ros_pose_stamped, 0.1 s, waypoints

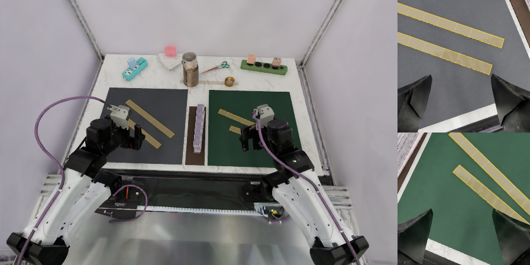R 197 -232 140, 80 29 -53, 34 -94 0, 84. L 204 233 141, 81 -29 -51, -34 -94 0, 84. Camera -199 -35 866, 49 1 -87, 1 -100 -1
right_pose: {position: {x: 0.1971, y: -0.2316, z: 0.1396}, orientation: {x: -0.860, y: -0.153, z: -0.479, w: 0.086}}
right_gripper: {position: 0.0839}
left_pose: {position: {x: 0.2040, y: 0.2332, z: 0.1409}, orientation: {x: 0.856, y: -0.149, z: 0.489, w: 0.083}}
left_gripper: {position: 0.0841}

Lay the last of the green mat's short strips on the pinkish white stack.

right_pose: {position: {x: 0.2037, y: -0.2295, z: 0.1438}, orientation: {x: -0.852, y: -0.151, z: -0.493, w: 0.089}}
right_gripper: {position: 0.0850}
left_pose: {position: {x: 0.2041, y: 0.2332, z: 0.1409}, orientation: {x: 0.854, y: -0.149, z: 0.492, w: 0.084}}
left_gripper: {position: 0.0852}
